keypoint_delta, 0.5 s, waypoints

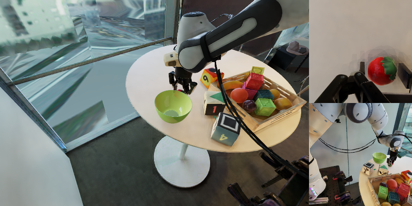R 127 485 543, 0 100 1, 73 0 -68, 56. Camera 509, 0 71 70, 100 -1 0

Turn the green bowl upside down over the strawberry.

R500432502495501498501499491
